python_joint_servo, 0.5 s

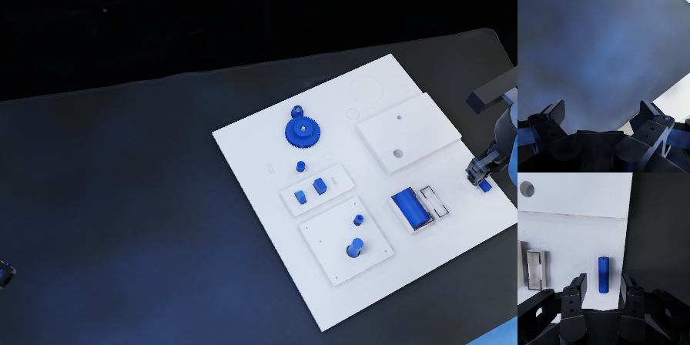R joints -222 -82 130 -138 -90 -61, 404 -433 50, 1 0 -100, 33 -94 0, 40. L joints -205 -116 115 -89 -91 19, 334 241 304, -1 -1 -100, -68 -73 1, 85. Camera 148 -1 748, 43 -9 -90, -21 -98 0
right.servo_j([-3.879, -1.430, 2.268, -2.410, -1.567, -1.068])
right.gripper.move(0.040)
left.servo_j([-3.571, -2.017, 2.011, -1.559, -1.583, 0.325])
left.gripper.move(0.085)

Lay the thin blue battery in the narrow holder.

right.servo_j([-3.879, -1.414, 2.275, -2.433, -1.567, -1.068])
right.gripper.move(0.027)
